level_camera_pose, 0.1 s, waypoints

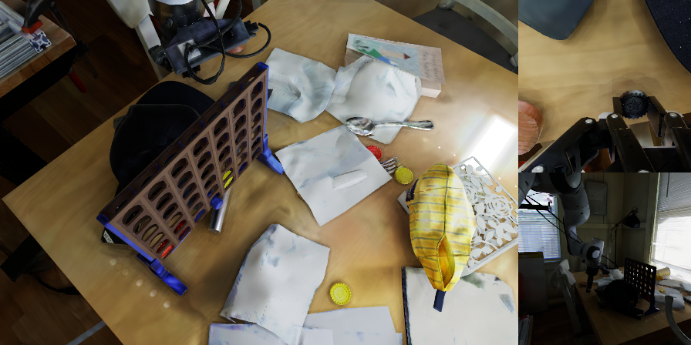R -142 517 504, -9 98 18, -84 2 -54, 30. Camera 548, 1 89 45, 100 -1 0
R465629376491598518416502446030

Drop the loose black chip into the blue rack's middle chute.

R463627376489598517416500445000
